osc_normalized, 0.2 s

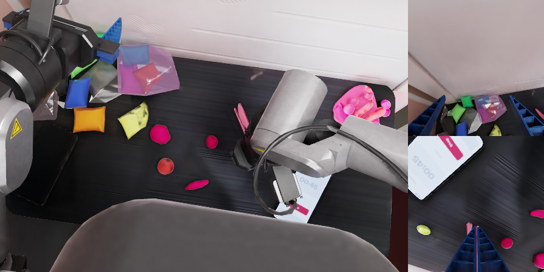R 309 -90 51, -1 3 -100, -53 85 3, 1. L 434 218 290, 79 -12 -60, -15 -99 0, 101. Camera 140 -14 941, 20 3 -98, 16 -99 0

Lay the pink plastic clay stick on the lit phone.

[-0.147, -0.150, 0.008, 0.002, -0.006, -0.221, 1.00, 0.000, 0.000, 0.000, 0.000, 0.000, 0.000, -1.00]
